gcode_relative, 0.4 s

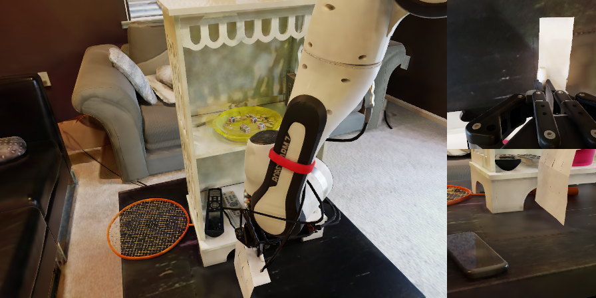R 522 151 171, 5 -2 -100, 47 88 0, 9. Camera 126 532 798, 71 -50 -51, -59 -80 -4

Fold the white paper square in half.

G91 G1 X0.3 Y0.1 Z0.3 A0.0 B0.0 C0.0 S0.0
